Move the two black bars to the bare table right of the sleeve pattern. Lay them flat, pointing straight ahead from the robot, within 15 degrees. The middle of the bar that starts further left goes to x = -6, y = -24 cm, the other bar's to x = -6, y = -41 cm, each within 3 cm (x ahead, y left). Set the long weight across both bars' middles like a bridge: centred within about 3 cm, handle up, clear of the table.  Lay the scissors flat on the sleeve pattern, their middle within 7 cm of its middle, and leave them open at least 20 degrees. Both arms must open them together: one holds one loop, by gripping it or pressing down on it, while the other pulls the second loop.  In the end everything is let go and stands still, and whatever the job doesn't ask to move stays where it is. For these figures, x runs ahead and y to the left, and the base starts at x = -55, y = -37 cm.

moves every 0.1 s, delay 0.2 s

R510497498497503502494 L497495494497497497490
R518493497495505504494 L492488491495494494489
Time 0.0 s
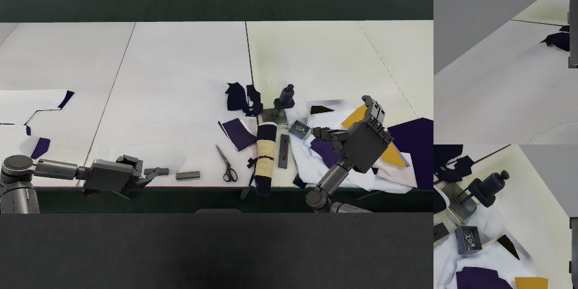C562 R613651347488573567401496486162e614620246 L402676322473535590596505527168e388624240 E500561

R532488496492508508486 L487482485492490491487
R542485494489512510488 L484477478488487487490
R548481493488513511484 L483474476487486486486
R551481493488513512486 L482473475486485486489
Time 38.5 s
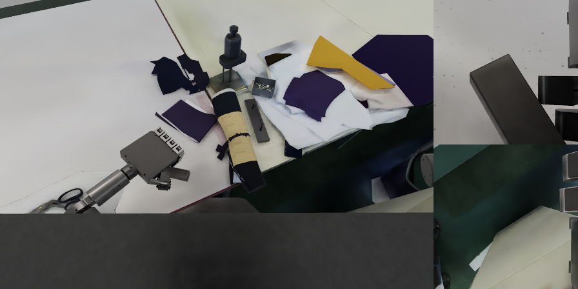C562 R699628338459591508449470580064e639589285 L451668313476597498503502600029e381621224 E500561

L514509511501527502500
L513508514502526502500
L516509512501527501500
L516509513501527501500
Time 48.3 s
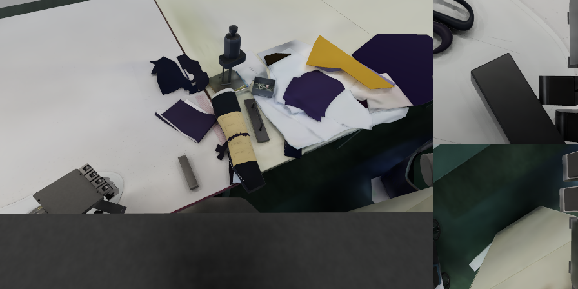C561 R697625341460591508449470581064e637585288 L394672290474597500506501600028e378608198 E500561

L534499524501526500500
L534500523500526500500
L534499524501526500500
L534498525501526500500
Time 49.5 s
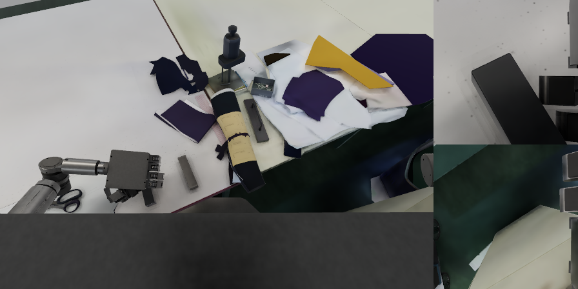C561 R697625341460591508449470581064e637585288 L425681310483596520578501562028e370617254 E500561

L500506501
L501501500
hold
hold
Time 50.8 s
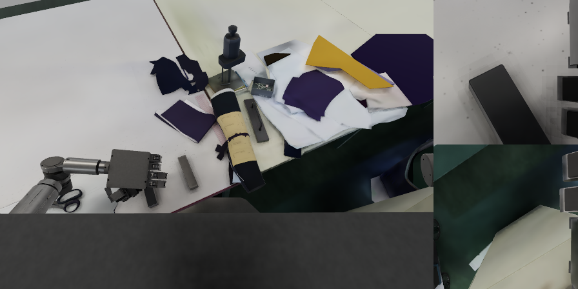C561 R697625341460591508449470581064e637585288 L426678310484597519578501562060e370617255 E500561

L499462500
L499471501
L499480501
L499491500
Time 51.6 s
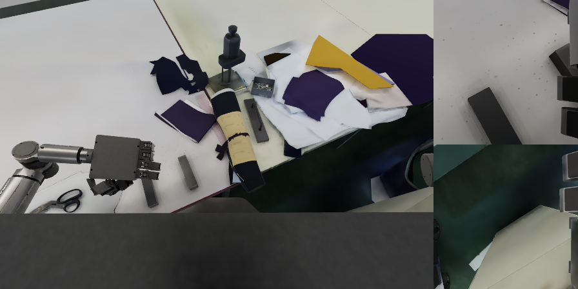C562 R697625341460591508449470581064e637585288 L426657310484597520578500562060e363615253 E500561

R515506494
R526509489
R535512486501501500500
R537512484
R536512484500502500500
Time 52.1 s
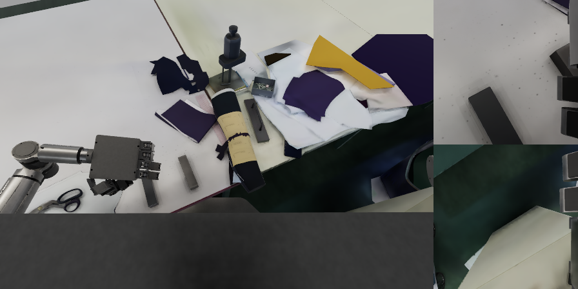C562 R706627338460591509449470580064e640585286 L426657310484597520578500562060e363615253 E500561

R527509487
R518506491
R509503496
R502500498
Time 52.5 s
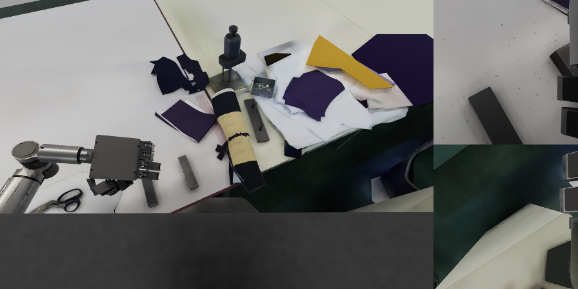C562 R719632332460591510451470581064e644583283 L426657310484597520578500562060e363615253 E500561

hold
hold
hold
B500505505
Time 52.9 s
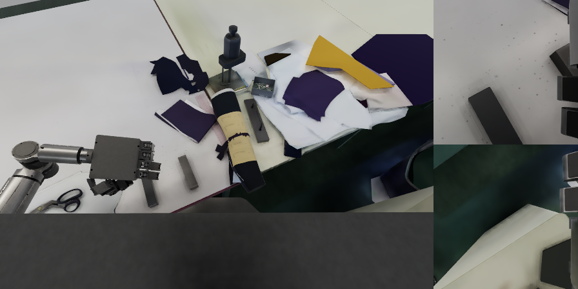C562 R720633332460591510451469581064e644583284 L426657310484597520578500562060e363615252 E500561

B499509511
B498514516
B498517519
B498519521
B498519522
B497519522
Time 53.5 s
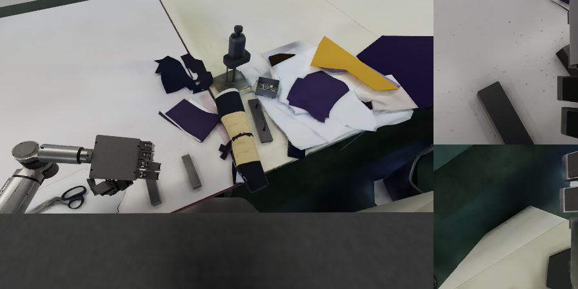C562 R721636330460591509449469581064e646586281 L428661305484597520577500563060e365618246 E500561

B497519522
B497519522
B497519522
B498519522
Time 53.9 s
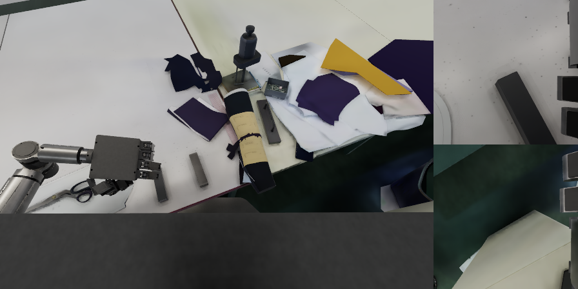C561 R720633329460591510450469581064e645584280 L427658304484597520578500563060e364615246 E500561

B498519522
B498519522
B497519522
B497519522
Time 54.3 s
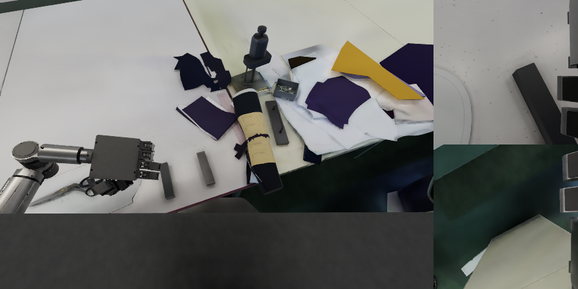C562 R722634330460591509450469581064e646584281 L428659305484597520577500563060e366616246 E500561

B497519522
B498519522
B498519522
B498519522
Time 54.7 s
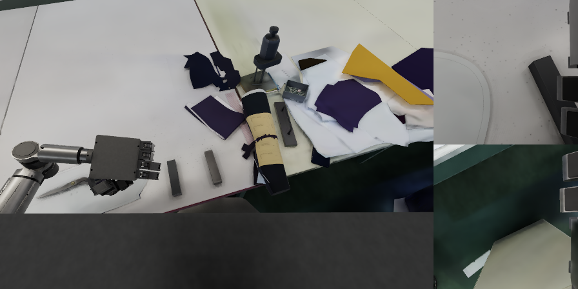C562 R724635328460591510451469582064e648586280 L430660308484597520578500562060e367617250 E500561

B498519522
B498519522
B498519522
B497519522
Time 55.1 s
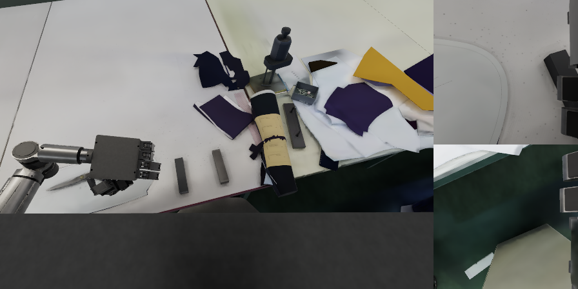C561 R722634334460591509449469580064e647584284 L429658307484597520577500564060e367616249 E500561

B497519522
B497519522
B498519522
B498519522
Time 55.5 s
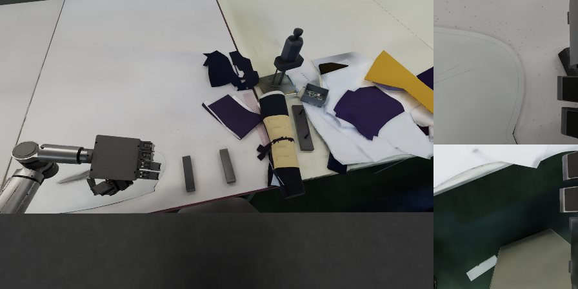C561 R725630329460591510451469581064e649580281 L431654308484597520578500562060e368612250 E500561

B498519522
B498519522
B497519522
B497519522
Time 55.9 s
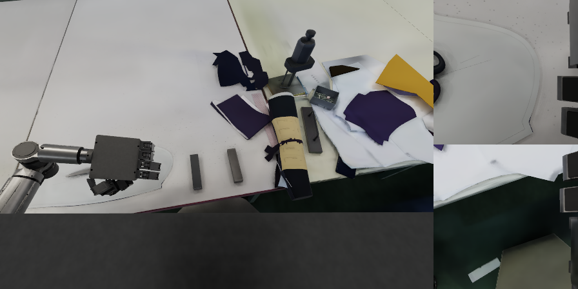C562 R723632325460591510451469581064e647583277 L429657304484597520578500562060e366614246 E500561

B497519522
B499519522
B500519522
B501519522
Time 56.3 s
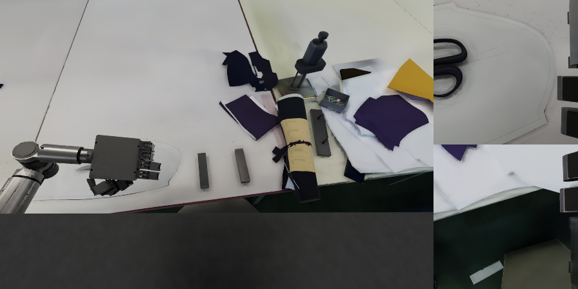C562 R722635328460591510450469581064e646585279 L428659304484597520578500563060e365617246 E500561

B502519522
B503519522
B503519522
B503519522
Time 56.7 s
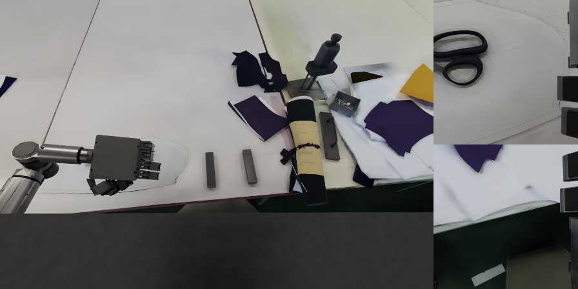C561 R723632319460591510452469582064e647582272 L429656301484597520579500561060e366614244 E500561

B503519522
B503519522
B504519522
B504519522
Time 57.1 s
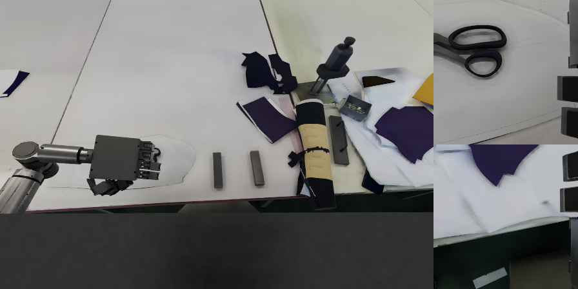C561 R722628328460591510451469581064e646578279 L428652306484597520578500562060e365610248 E500561

B504519522
B504519522
B503519522
B503519522
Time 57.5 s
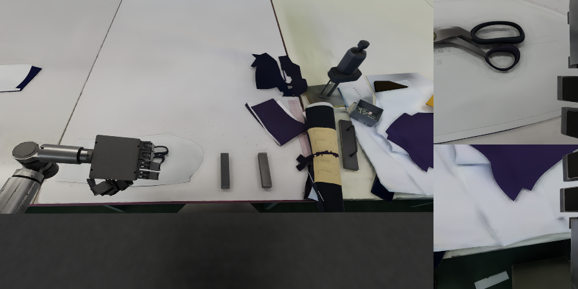C562 R719633328460591509449469581064e644583278 L426657302484597520577500564060e364615243 E500561

B503519522
B503519522
B504518522
B504518522
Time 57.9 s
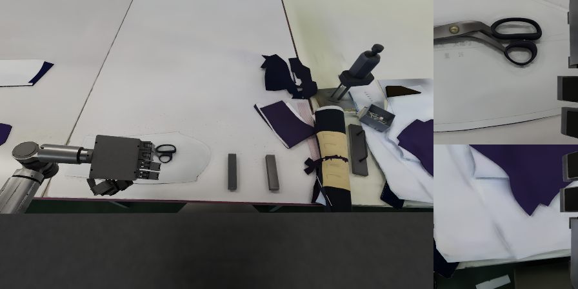C561 R724632329460591509450469581064e648582280 L430656305484597520578500563060e368614246 E500561

B504518522
B504519522
B504519522
B504519522
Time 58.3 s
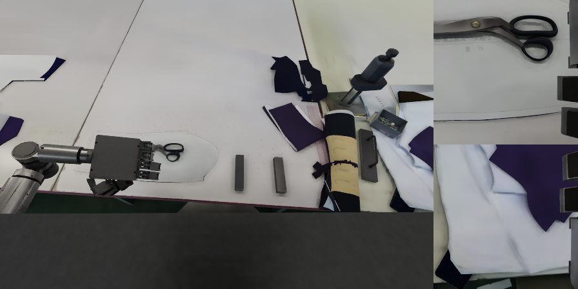C563 R723633326460591510450469581064e648584277 L430658302484597520578500563060e367615244 E500561

B503519522
B503519522
B503519522
B503519522
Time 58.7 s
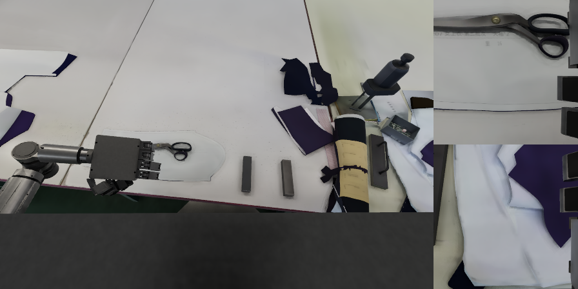C561 R718635331460591509450469581064e643585282 L425659306484597520577500563060e362617247 E500561

B503519522
B503518522
B503518522
B503518522
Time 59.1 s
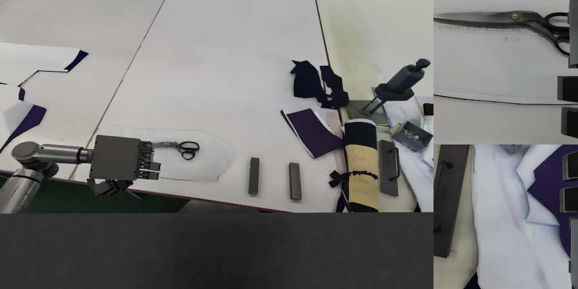C561 R723634328460591510450469581064e647584280 L429658306484597520578500563060e366616248 E500561

B503519522
B503514516
B502510510
B501505506
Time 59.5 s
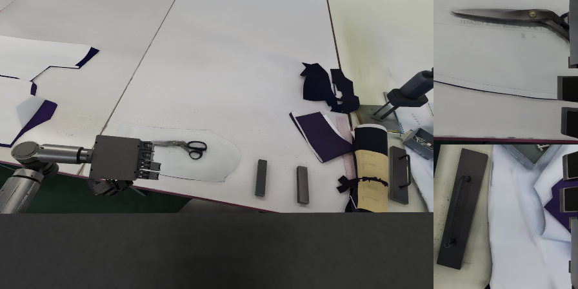C561 R723632328460591510450469581064e648582279 L430657305484597520578500563060e367614247 E500561

hold
hold
hold
hold
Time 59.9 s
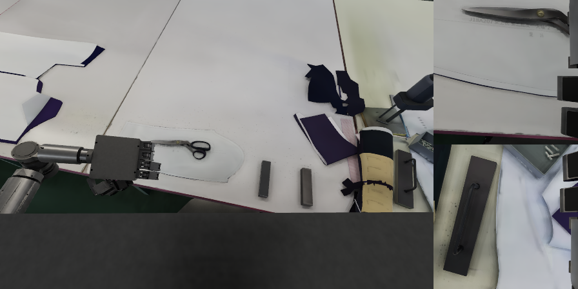C561 R725629325460591509450469581064e650580276 L432653301484597520578500563060e369611243 E500561

R492507497 L507498508496496499505
R484514494 L513497516493492499505
R474524490 L522495528489487497511
R465531487 L529494535485482496510
R460536484 L533491540484480496514
